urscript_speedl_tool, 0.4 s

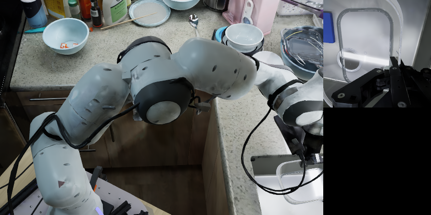R 437 1040 554, 5 98 -19, -14 19 97, 4. Camera 1137, 0 81 59, 100 0 0

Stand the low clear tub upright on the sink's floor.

speedl(in_tool([-0.009, -0.014, 0.003, 0.00, 0.01, 0.06]), a=5)
rq_move(255)
